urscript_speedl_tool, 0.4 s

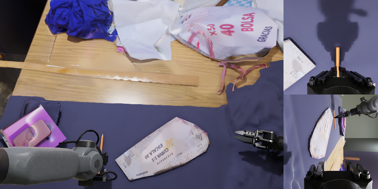R 345 875 271, -91 30 30, -29 -95 9, 49. L -162 986 212, 1 98 21, -100 0 3, 8. Camera 1003, 0 90 44, 100 0 0

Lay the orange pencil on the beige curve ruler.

speedl(in_tool([0.000, 0.000, 0.000, 0.00, 0.00, 0.00]), a=5) # right
rq_move(112) # right
speedl(in_tool([-0.004, -0.001, -0.017, 0.00, 0.00, 0.00]), a=5) # left
rq_move(242) # left
